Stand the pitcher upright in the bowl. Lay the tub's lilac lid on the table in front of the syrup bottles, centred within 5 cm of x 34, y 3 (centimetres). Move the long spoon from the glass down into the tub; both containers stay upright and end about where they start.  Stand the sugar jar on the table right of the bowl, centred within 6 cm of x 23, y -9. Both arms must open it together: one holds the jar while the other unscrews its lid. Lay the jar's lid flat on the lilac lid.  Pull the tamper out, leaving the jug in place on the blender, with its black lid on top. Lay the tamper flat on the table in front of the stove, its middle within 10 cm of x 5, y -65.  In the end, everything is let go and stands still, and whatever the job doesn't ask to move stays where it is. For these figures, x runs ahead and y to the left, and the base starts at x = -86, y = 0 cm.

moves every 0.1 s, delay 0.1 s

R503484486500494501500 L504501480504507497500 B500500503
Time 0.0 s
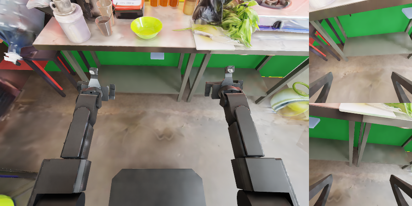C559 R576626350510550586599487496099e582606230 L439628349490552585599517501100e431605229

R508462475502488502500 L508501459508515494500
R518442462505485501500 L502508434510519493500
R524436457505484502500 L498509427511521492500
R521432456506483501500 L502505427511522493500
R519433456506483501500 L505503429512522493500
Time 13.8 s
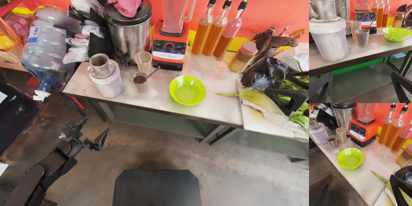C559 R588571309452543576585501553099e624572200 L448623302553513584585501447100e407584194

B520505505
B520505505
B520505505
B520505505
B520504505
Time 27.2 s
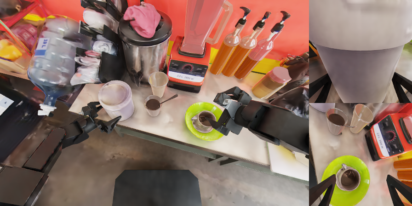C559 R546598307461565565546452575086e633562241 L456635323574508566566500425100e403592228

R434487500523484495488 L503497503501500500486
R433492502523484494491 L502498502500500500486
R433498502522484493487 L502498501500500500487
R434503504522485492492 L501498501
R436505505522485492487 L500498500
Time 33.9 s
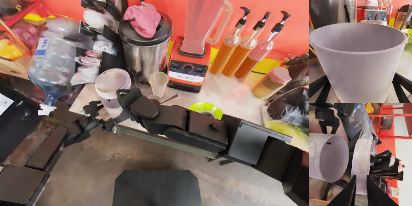C559 R468598319433528568480404520017e577589278 L457635324574508566567500425099e404593229

R500501496
R500500498
hold
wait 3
R514492502 L500499500500500500514
R528484505
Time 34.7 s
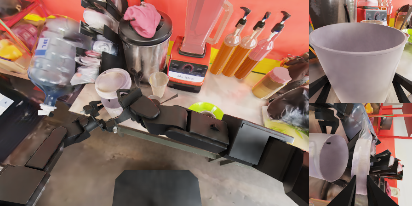C559 R469597319432528568480404520017e580588277 L457635324574508566567500425099e404593229

R549478509499501500490
R561472515
R568476516502502500490 L489498490
R569485513500503498490 L478498480
R569494510499503498490 L479480471498505505500
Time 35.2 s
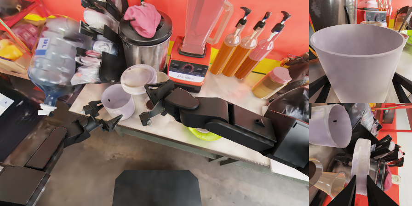C559 R496593322433533567477406524017e603579272 L456634323575506566566500425100e403592228

R568495509500503499490 L480461468496509510500
R570501509498504498490 L497435480501513511500
R570505506497503498490 L514429489501515512500
R571506506497503497490 L535436495501518513492
R574507509497505496490 L545446500500520515492
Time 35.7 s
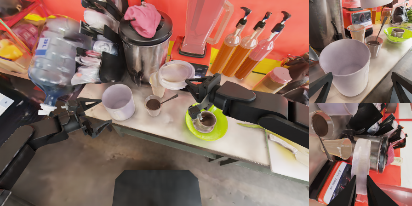C559 R529590325435535567476406526017e628560259 L455616311582527551552502415098e391582222

R575508511497505497490e527464467 L558458510500521513483
R575509511497505497490e522466469 L562475513500521514488
R577511512497506496490 L563491516497519513482
R577511513497505496490 L567497518497518511488
R577515515497506496490 L565503519496517511481
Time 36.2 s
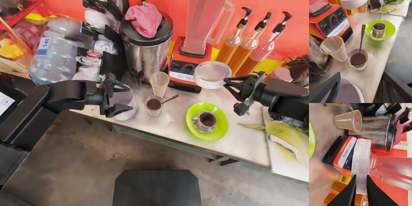C559 R563592328437540567473408530017e641543245 L483603316583552520519507402069e395580249

R577520517497506496490 L562506520495516512488
R568533523497506497490 L551505519495513510487
R562543529497507497490 L542504516496510508493
R537556534498505498490 L518506510498504506500
R515563537499504499490 L505504505
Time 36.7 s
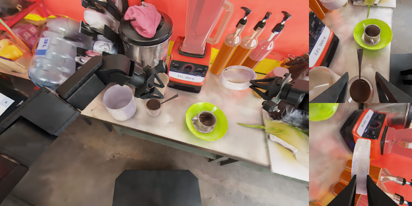C559 R593607336442546568471411535017e641541243 L509604324575566497495502400045e414579278

R504560533500503501490 L497503501
R504559525 L497503501
R510548513499503498490 L497503501
R510534507499503498490 L498502500
R507517503
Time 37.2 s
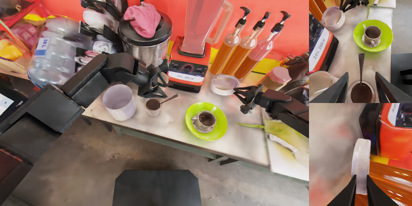C559 R594632347443545569472411536017e630562254 L510604324575566497494502400045e416579280

R505509504e494508501
R500508503500501500514e493509501
R497510503500501502510
R499514502500501500520
R502516502500502499512
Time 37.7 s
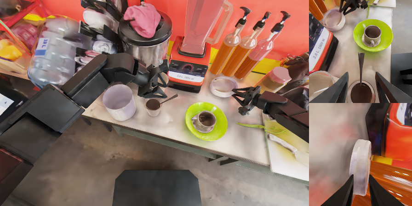C559 R595637347443545569471411535028e627565255 L510604324575566497494502400045e416579280

R500512501499501500507
R500507500
R501503500
R500503500
R500503501
R500503501
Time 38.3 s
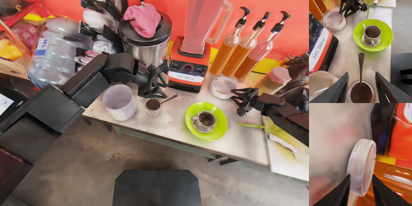C559 R595640348444546569471411536037e625567256 L510604324575566497494502400045e416579280

R499502500
hold
hold
hold
hold
hold
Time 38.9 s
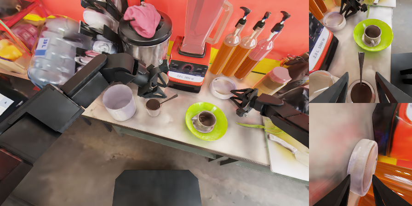C559 R595641347444546569471411536037e625567256 L510604324575566497494502400045e416579280

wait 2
R507496493 L507508501500502500500
R513493485 L515517501499504500500
R512470480498504507500 L519522501498503500500
R508447479496507514500 L526517500499503499500
R497425483498506517500 L524512499
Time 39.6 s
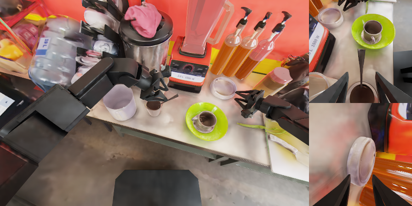C559 R598638344445545570477411539037e629565252 L512611325574567494491501400045e419579281

R490420486497507520500 L521512498
R482421486496506521500 L514505498
R480423488496506521500 L509501498
R473424494496507522500 L506499498
R468427498495509523500 L506499498
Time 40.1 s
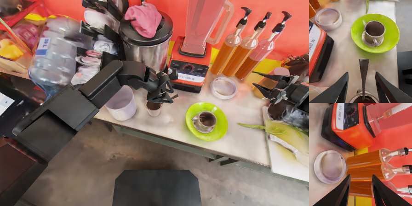C559 R598602339446531578518414547037e642545239 L518615325574567493490502401045e424581283

R460430503495508525507 L506499498
R456434506495508526507e499506498 L506499498
R453436514496509526508e492524507 L505499498499500499460
R447435518497509528505 L504499498500500499460
R444435520498509528507 L501500499500500500471
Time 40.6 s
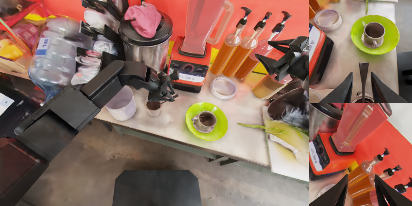C559 R585571344456521587564439547045e642543236 L519615325574567493489501401030e425581283

R445434521498510527505 L501499499500500500492
R444435522498509528507
R443436522498508528505
R447442529498506524506
R450447537499504519500
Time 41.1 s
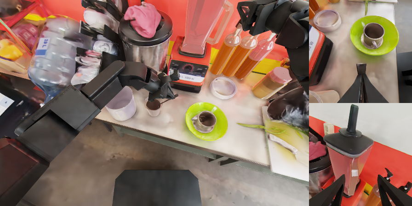C559 R560541359473512596595487528056e622567262 L519615325574567493489501401003e425582282

R466465540499502510500
R481482540499501503500e469492537
R497497524e486496515
R499501510
hold
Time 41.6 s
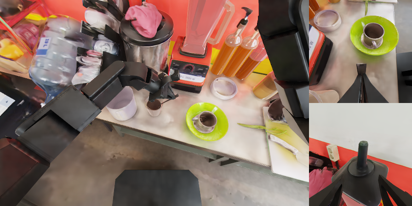C559 R547529374475510596597500525059e604568284 L520615324574566493489501401003e426582282

R499497499
R499497499
R499497499
R499497499
R500498499
R500498500
hold
R500498500
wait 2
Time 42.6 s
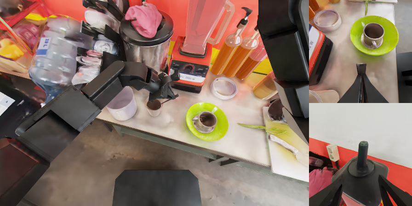C559 R547529374475510596597500525059e604567284 L520615324574566493489501401003e426582283

hold
R500499514500500501490 L505488500
R499499527500500501490 L511476500
R500502536498500501488 L516465501
R498505536498500501494 L520460502502502498498
R498506531 L519449503503502498498
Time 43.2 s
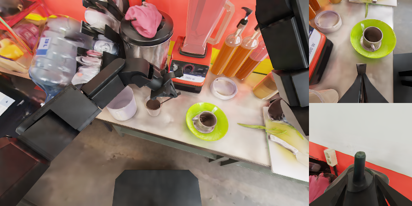C559 R547526384475507597597500525044e602565288 L522609324573568492491498400003e426581284

R494507525 L515444502503502499498
R493506514 L505438502504500498498
R496505506 L498435503503498498498
R497505502 L472449506504490497498
R497504501 L448463515505482497498
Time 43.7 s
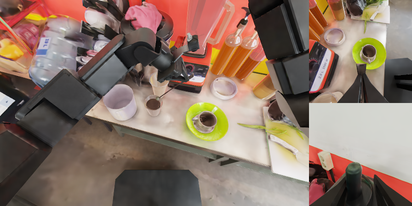C559 R547527391476508597597500524042e599562292 L526583324575566494494498400003e425575288

R497504501 L429483516503477497498
R497503501 L431495512502476497498
R497503500499500500460 L433496510503476497499
R498502500499500500460 L432492512503475497498
R498500500500499500473 L436500511503477497498
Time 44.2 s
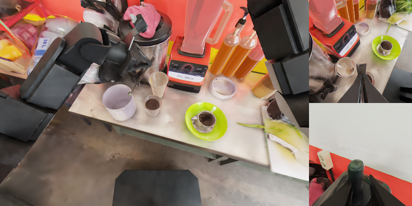C559 R546528392475508597597500525027e598562292 L497577331575561525531500405003e405576273

R501499500500500500482 L442510509503480498498
R503500500500501500483 L466531504500488499499
R502499500500500500483 L486543502500496500499
L495552502
L496558502497499501499
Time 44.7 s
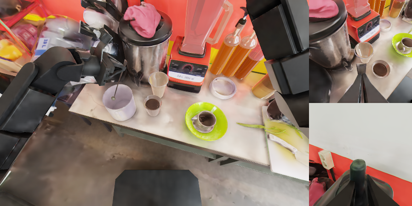C559 R545528392475509596597500525018e598562292 L475585335567556548556503417003e394578255

L500554501497499500498
L501550501497499500498
L501538501
L500528500497499500498
L500514501
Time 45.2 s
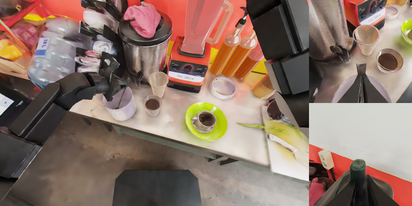C559 R545528392475509596597500525018e598562292 L473608336566557548557502418003e397583250

L501507500
L502503500
L502502500
L502502501
L502502501
L502502500
hold
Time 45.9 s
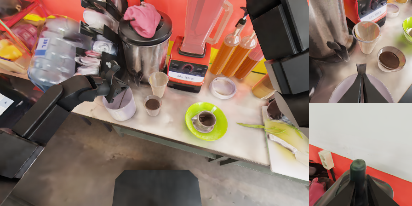C559 R545528392475509596597500525018e598562293 L473612336566558548558501418003e398584250

hold
hold
R500491500 L500499501500500500528
R500483500 L500499501500500500529
R499465500 L500499501500500500521
R499449500
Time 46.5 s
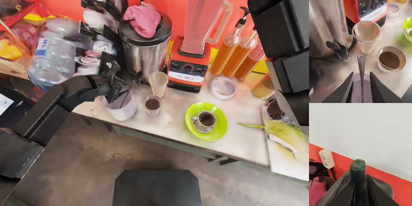C559 R545527392474512596597501526018e598560294 L473612336566558547558501418029e398584250

R499434500504501500490 L496481498
R498433499503500500490 L493464495
R497433499503500500490 L497446487500492500507
R499433500 L494440482499482504507
R499436500 L510451470499480503513
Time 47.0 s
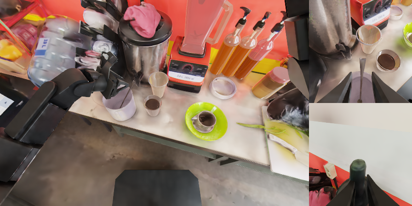C559 R545503392475512596597499525018e597546301 L472604335561562549564498423033e397583249

R499439500e488464515 L521465469499478502510
R500446500e488468512 L531473467497477499514
R500451500 L530474468496477500510
R505462487 L527477472496481499511
R508470475 L524481478498485498507e532507512
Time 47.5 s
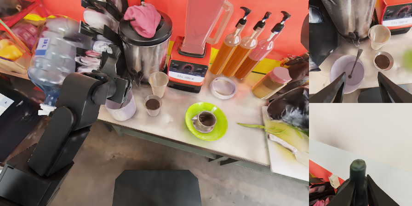C559 R544477392475511596597500525018e593530308 L474591323523572565593503464054e415597245

R510479454503500500490 L513489488499493499500e494486522
R515482438504500500490 L505492495499502503500e468470534
R517484430506500500490 L492489503501501504500e462462540
R514496432505500499490 L497493500501502504500e472465537
R510498444504499499490 L500496498501502503500e483473528
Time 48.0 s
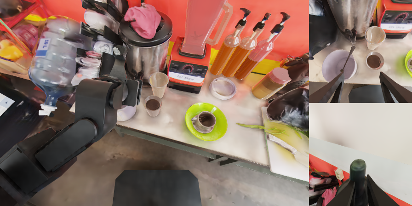C560 R551471369475513596597502525018e601530303 L482589316516573566598498478060e415591259

R509496454505500499490e526495483 L499496499e488479519
R506496475504501500490e519492488 L497496500
R502497489503501497490 L495497500
R496498497 L496496501
R496499498 L498496501
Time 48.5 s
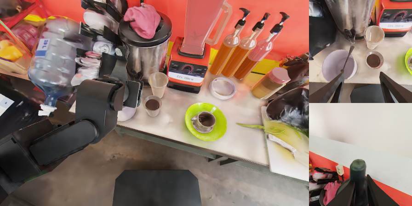C560 R557472353476510597597501524018e611531296 L482588315516573566597500477060e410584266

R496499499 L499497501
R497498499 Le499499499
R497498498 Le500501497
R498498498
R498498499
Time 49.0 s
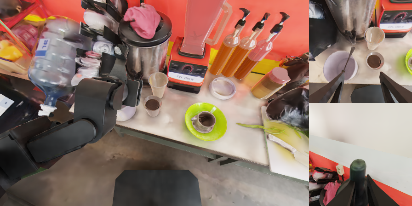C560 R556472352476510596597501524018e611531296 L482588316516573566597500476060e410582268

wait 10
B501495496
B502491493
B502486489
B502482488
R501499500 B502479488
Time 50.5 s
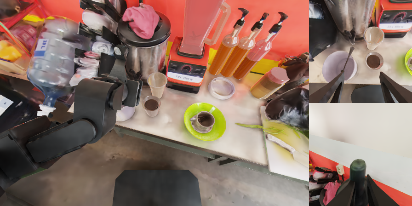C560 R556472352475510596597501525018e611531296 L483588316516573566597500476060e410582268

R502499500 B502479487
R501499500 B502479487
R501499500 B503479487
R501499500 B503479487
B503479488
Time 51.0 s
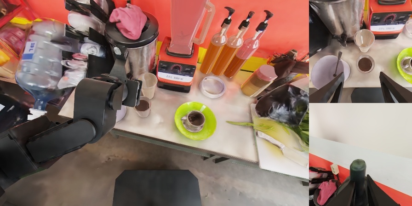C560 R559471354475510596597501525018e614530299 L485587318516573566597500477060e413582270

B502479488
B502479488
B502479487
B502479487
B502479487
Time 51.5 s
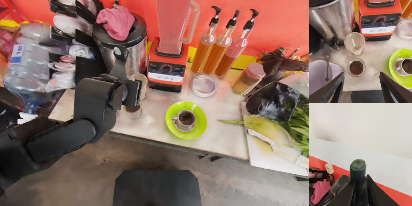C560 R556473352475510596597501525018e610532296 L482589315516573566597500476060e409583268

B502479488
B503479488
B503479488
B503479488
B502479487
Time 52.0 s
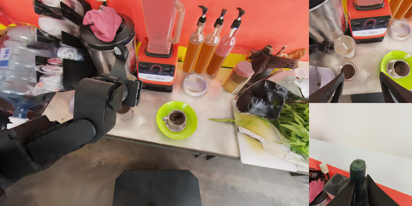C560 R556471352476510597597501524018e611530296 L483587316516573566597500476060e410582269

B502479487
B502480487
B502480487
B503480488
B503479488
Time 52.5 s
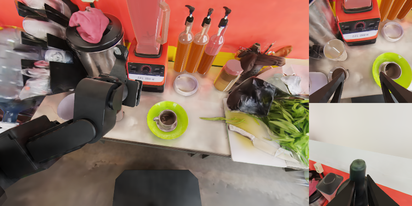C560 R554475352476510596597501524018e609534296 L480591316516573566597500476060e408586268

B503479488
B503479488
B502479487
B502479487
B502479487
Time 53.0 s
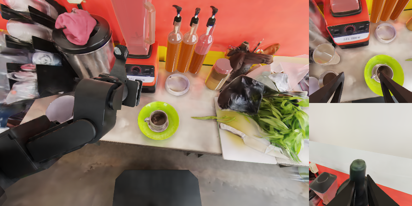C560 R555472354475510596597501525018e610531298 L481588318516573566597500476060e408583270

B502479487
B503479488
B503480488
B503480488
B503480487
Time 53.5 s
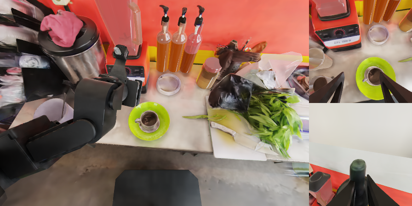C560 R555473351475510596597501525018e610532295 L481589315516573566597500476060e409583267

B502480487
B502479487
B502479488
B503479488
B503479488
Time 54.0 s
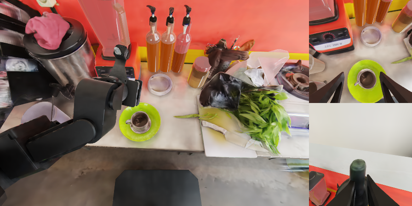C559 R556472350477510597597501523018e610531293 L482588315517573566597500474060e408582269

B503479487
B503479487
B503479487
B503480487
B503480488
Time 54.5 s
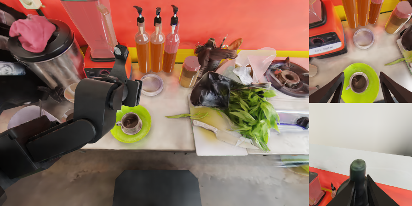C560 R556476354476510596597501525018e610535298 L482592317516573566597500476060e409586270

B502485491
B502489495
B501494498
hold
hold
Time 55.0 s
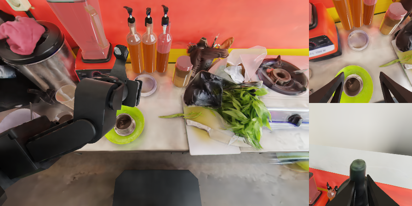C560 R554473351476510597597501524018e609532294 L480589315516573566597500476060e408584268

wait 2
R507514494497497494490 L513507499506498499508
R513529488495494488490 L525515498512497498508
R528547481493494482490e552508449 L545534490514498496516
R533561478491492478490e560506434 L553544487518496497512
R540563476492495475490 L555551487518496498518e555542457
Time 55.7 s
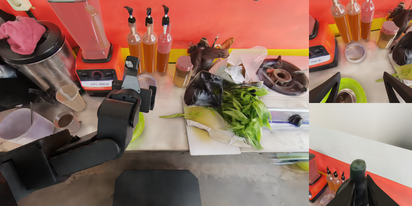C560 R559485346467521592592484536018e620534283 L491592316516552584598501481075e418592262

R533565476490492477490 L553552490519495499512e554533459
R531563475490492479490 L544560496517494499514
R538559475492494480490e532483427 L539563501517495500509
R537559474491493481490e526474428 L520566512513495502506
R539563475490495480490 L506569519508495502500
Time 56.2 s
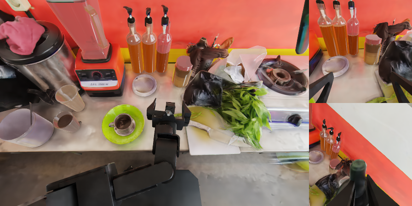C560 R573515335466545583574458553018e640534251 L513609316513513598599498487097e440606248

R536563476491494482490 L493554524504495504500
R540560476492496481490 L493546521497496504500
R543558475492497482490 L497523510498498502500
R541561474491496483490 L498509505
R543567471489496484490 L500500502
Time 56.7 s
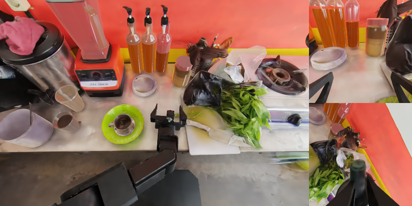C560 R593546322475563573548443566018e645510222 L515632323509507599600500491098e450609243

R540564472491496486490 L500498502
R545563472491498486490 L500498502
R544561473492498488490 L500499502
R546561472492498488490 L500499502
R546561471492498488490
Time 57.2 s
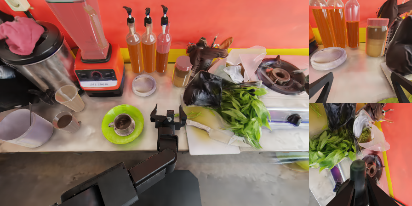C560 R609574310483575564528441576018e642494221 L515632324509507599600500491098e450609243

R547560472493499488490
R546561473493498489490
R541564474493498490490
R538566475494499491490
R529570480495499494490
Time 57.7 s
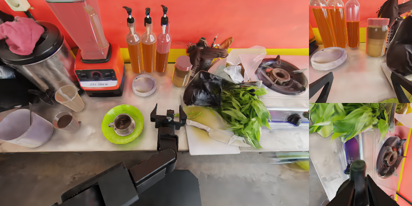C560 R629602298495582557510444582018e644500227 L515632324508507599600500492098e450608243

R523573484496500495490
R512569491498501497490
R508565493498501499490
R507545495
R507529499 Le499498506
